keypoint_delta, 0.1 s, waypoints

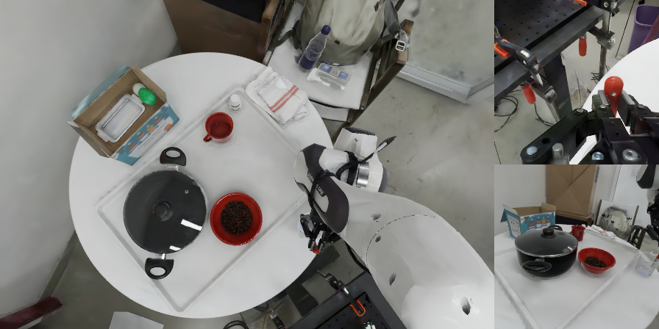R 188 824 -73, -19 59 -78, -97 3 25, 17. Camera 981, 0 98 18, 100 0 0

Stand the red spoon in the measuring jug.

R497510502480507511513505502
